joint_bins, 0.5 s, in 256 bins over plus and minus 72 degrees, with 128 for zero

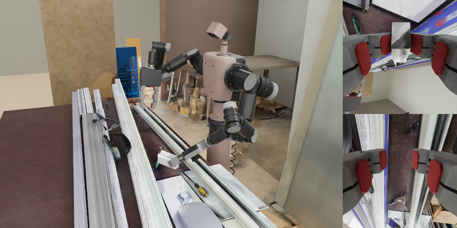R joints -30 82 -135 110 59 -123 -17, 420 -251 182, 17 18 -97, -99 1 -17, 57. L joints -115 -67 67 -96 -64 108 -123, 473 391 106, 40 -65 -65, 87 49 4, 23. Camera 946 1678 866, -32 -88 -34, -94 34 0

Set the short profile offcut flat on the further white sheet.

128 128 128 128 128 128 128 135 129 137 122 160 125 118 153 54
